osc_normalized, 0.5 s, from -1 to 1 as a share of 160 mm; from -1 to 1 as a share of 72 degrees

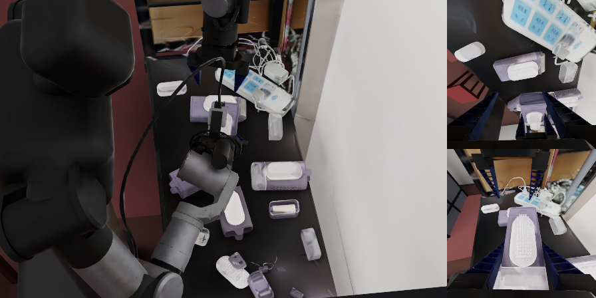R 316 152 111, 21 80 -57, 97 -26 0, 75. L 328 298 127, -7 -19 -98, 93 -37 1, 98. Camera 196 -628 1325, 8 52 -85, 99 -16 0

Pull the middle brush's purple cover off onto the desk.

[0.000, 0.000, 0.000, 0.000, 0.000, 0.000, 0.33, 0.068, -0.230, -0.054, 0.000, -0.004, 0.097, -0.89]
